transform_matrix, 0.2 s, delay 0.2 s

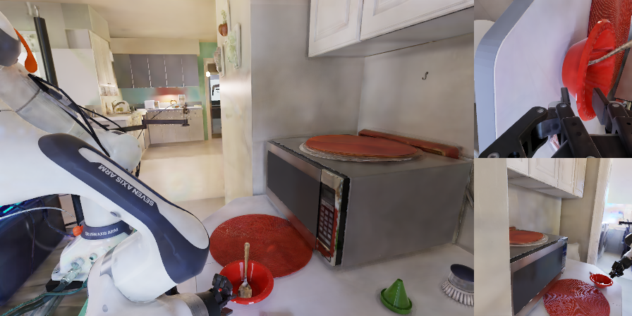R 314 -216 60, 47 67 -58, 33 47 82, 29. Camera 276 -637 526, 15 95 -27, 99 -16 -2
matrix: -0.818 0.331 0.471 0.314 0.575 0.474 0.666 -0.216 -0.003 0.816 -0.578 0.060; gripper: 0.029

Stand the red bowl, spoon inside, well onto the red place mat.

matrix: -0.820 0.330 0.467 0.336 0.572 0.470 0.672 -0.183 0.002 0.819 -0.574 0.032
